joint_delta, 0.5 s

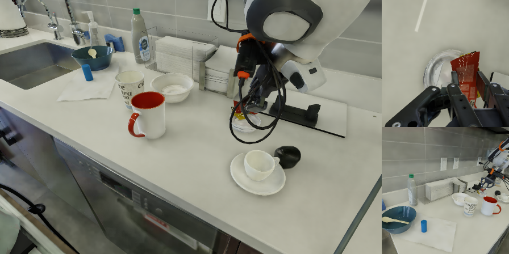R joints -22 34 -17 -97 40 118 11, 573 -311 71, 18 39 -90, 91 27 30, 29. Camera 66 -431 398, 66 40 -63, 51 -86 0

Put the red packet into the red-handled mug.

R499494500503496492507471
